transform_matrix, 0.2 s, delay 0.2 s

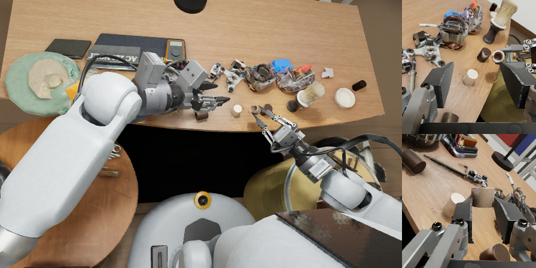R 377 -106 88, 79 53 -31, 60 -61 51, 25. L 407 19 144, 26 -87 -41, -82 -43 39, 56. Camera 149 201 705, 25 -21 -95, -5 -98 20
right matrix: -0.084 0.605 0.792 0.377 0.593 -0.609 0.527 -0.106 0.801 0.514 -0.307 0.088; gripper: 0.025
left matrix: 0.513 -0.817 0.263 0.407 -0.237 -0.429 -0.872 0.019 0.825 0.385 -0.414 0.144; gripper: 0.056

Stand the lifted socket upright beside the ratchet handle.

right matrix: -0.168 0.628 0.760 0.395 0.606 -0.542 0.582 -0.083 0.778 0.558 -0.290 0.092; gripper: 0.014
left matrix: 0.541 -0.815 0.207 0.407 -0.264 -0.398 -0.879 -0.002 0.799 0.421 -0.430 0.130; gripper: 0.055
